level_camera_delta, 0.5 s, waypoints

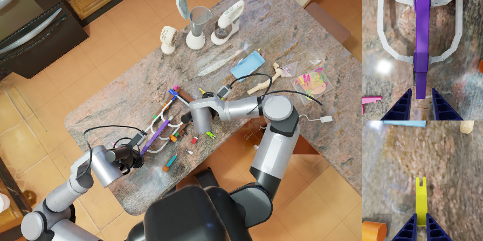R 197 910 258, 46 75 47, 73 -2 -69, 12. L -190 858 -5, 21 97 16, 80 -8 -59, 27. Camera 960, 0 99 17, 100 0 0

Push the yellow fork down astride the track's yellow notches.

R400457468452497544488 L537497571475471452501
